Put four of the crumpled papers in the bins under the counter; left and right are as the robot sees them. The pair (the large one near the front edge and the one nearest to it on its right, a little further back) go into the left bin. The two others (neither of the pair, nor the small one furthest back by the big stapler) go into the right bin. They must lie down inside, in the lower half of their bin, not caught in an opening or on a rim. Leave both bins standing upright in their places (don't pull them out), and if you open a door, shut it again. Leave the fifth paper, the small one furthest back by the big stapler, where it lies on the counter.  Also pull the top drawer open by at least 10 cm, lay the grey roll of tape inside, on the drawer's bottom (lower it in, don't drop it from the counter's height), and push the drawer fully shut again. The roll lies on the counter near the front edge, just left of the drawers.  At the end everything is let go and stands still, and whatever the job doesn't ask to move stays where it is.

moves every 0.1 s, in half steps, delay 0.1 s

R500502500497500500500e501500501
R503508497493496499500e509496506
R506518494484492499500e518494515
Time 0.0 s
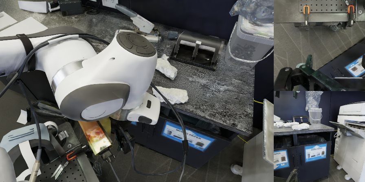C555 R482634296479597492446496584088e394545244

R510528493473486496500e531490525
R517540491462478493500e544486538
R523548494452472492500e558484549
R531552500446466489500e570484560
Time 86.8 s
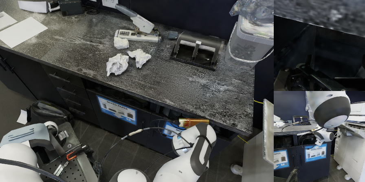C555 R577721368513531594599489490088e494632249

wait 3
R491498480500496500500
R486498460500494500500
R477498432500490500500
R470494408500486500500
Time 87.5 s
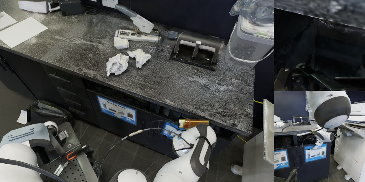C555 R577722366512531594599488491088e494632248

R464490411500484500500
R457488407499482501500
R448486407497480500500
R444488406494478500500e488440441
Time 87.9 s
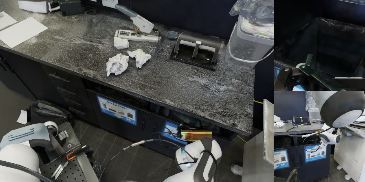C555 R576722353509529595599488494088e493630241

R449488427494482500500e490446456
R446476430494482500500
R442464431494480500500
R442462434493480501500
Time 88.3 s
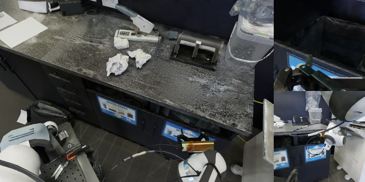C555 R572720341502529596599488501088e491625234

R437436438492478500500
R433414442489478500500
R429384464486478500500
R426362478483478503500
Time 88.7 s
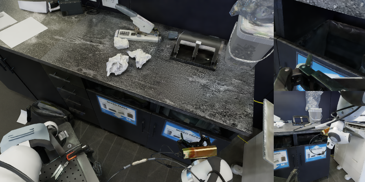C555 R568710334497529596599486508088e489614229

R424346495480478503500
R421342501480480503500
R421350501480480503500
R422360496479482504500
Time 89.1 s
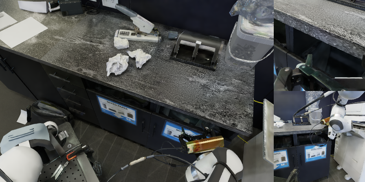C555 R565689335490532594598485515088e485599228

R428384491480486503500
R435406489482488504500
R443444486484492504500
R453476485489494506500
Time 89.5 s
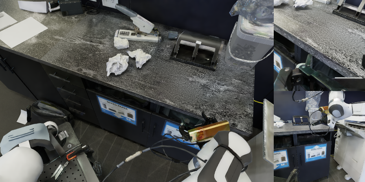C555 R560670336485537592596485522088e479584230

R460498486492496506500
R466504489494496506500
R470504487494498506500
R473502490496498504500
